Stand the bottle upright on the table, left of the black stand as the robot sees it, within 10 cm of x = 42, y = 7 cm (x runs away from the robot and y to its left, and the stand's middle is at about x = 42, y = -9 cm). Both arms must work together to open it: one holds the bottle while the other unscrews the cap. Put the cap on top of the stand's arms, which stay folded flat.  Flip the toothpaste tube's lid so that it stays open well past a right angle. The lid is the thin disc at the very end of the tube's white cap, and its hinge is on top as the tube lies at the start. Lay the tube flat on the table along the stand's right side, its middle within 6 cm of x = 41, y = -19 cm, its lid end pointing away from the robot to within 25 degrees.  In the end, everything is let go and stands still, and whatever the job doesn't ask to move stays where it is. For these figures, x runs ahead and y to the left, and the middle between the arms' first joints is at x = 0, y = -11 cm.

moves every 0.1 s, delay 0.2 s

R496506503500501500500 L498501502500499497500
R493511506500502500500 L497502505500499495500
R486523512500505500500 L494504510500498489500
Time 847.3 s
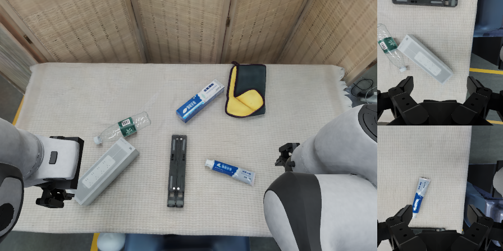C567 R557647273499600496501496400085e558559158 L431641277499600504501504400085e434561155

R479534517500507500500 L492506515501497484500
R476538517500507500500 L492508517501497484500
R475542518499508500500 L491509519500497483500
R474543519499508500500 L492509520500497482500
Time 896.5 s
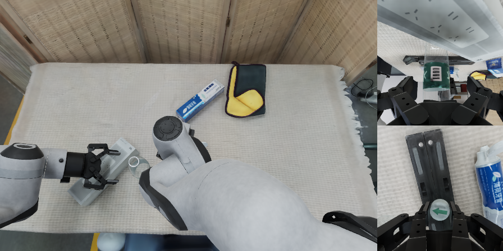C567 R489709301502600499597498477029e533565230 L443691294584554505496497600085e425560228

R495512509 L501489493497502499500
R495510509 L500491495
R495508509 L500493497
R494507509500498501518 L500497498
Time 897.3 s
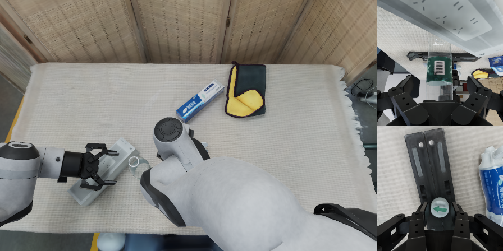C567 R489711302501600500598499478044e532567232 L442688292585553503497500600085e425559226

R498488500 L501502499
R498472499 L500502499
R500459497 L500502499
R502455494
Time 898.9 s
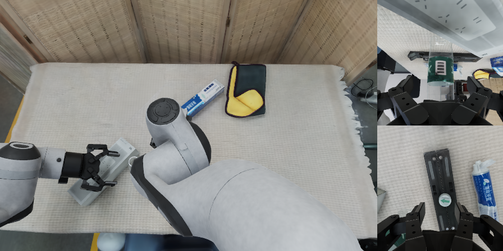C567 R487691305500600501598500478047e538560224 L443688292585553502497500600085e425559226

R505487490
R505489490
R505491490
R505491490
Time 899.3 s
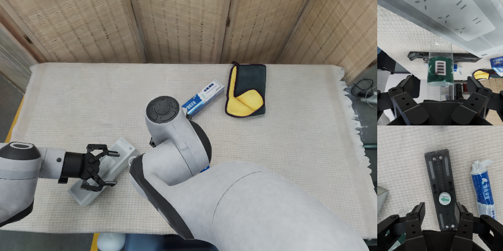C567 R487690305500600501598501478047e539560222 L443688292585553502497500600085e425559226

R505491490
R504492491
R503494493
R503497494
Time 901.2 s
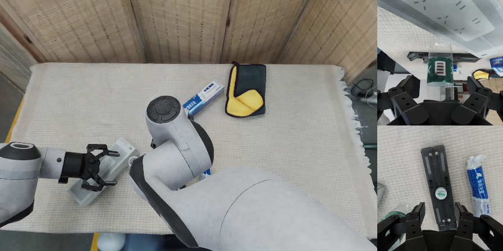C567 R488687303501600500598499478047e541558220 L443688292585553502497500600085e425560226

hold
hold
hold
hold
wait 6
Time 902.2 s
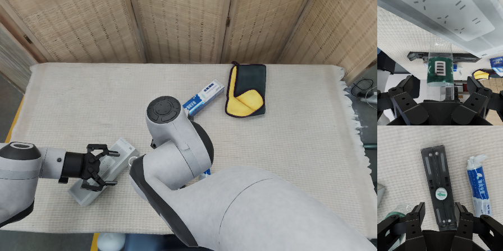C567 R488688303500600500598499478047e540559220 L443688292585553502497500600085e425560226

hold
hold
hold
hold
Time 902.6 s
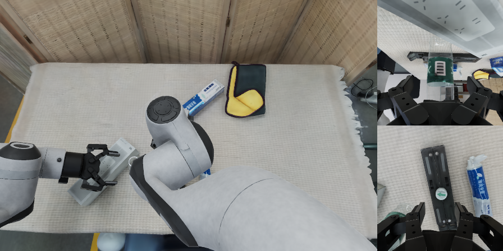C567 R488688303500600500598499478047e540559220 L443688292585553502497500600085e425560226

done
